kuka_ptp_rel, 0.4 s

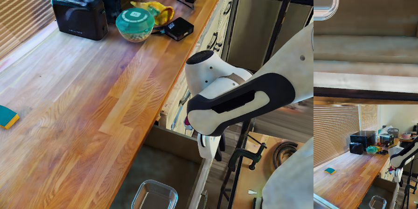R joints -32 -27 1 -171 -6 125 20, 180 -129 186, -34 11 -93, -5 -99 -10, 37. Camera 207 363 928, 22 -62 -75, -94 -34 0

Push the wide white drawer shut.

PTP_REL {A1 0.51, A2 5.59, A3 0.31, A4 0.83, A5 0.48, A6 5.82, A7 1.00}
GRIP(38.1)
